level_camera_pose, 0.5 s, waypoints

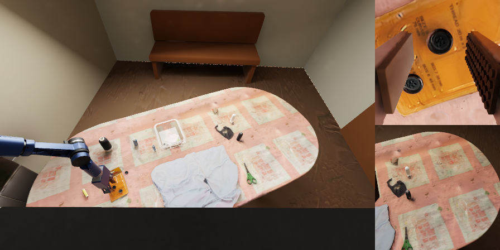R 508 228 301, -1 63 78, 100 -1 1, 75. L -411 894 274, -1 100 0, -13 0 99, 36. Base. Camera 929, 0 79 61, 100 1 0
R627557325499563578600499501075 L397723319499600500487500599036 B500500500

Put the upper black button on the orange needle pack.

L405720333500600500462500592038
